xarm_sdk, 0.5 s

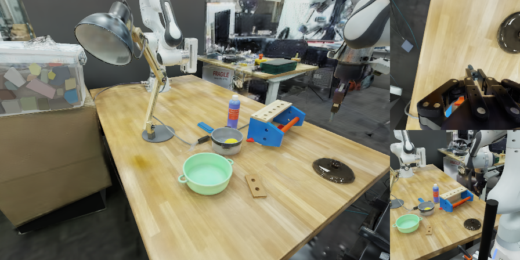R 435 -222 163, -4 0 -100, -18 98 0, 17. Camera 228 597 449, 69 -52 -50, -60 -80 0
arm.set_servo_cartesian([434.7, -221.8, 163.4, 179.7, -2.1, -169.3])
arm.set_gripper_position(161)

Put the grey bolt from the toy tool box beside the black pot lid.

arm.set_servo_cartesian([423.7, -226.0, 95.6, 180.0, -0.1, -168.5])
arm.set_gripper_position(0)
